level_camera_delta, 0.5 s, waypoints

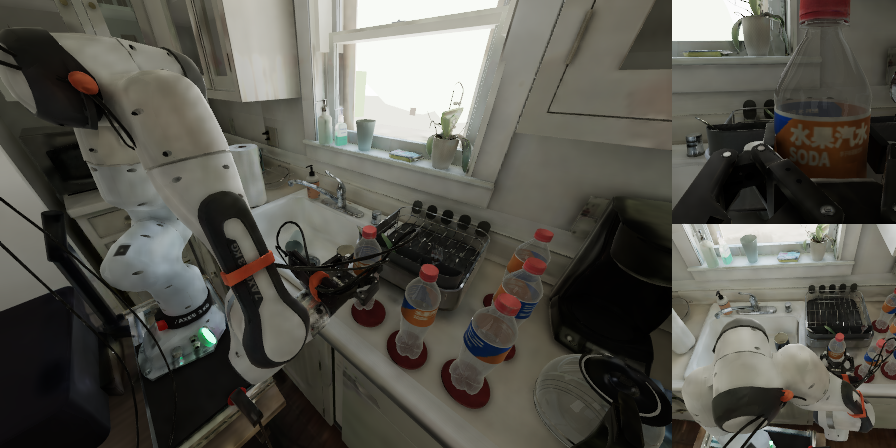R 79 389 444, 72 -14 68, 69 2 -73, 65. Camera 563, 0 54 84, 100 0 0

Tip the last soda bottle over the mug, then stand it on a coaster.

R514508486498502501461
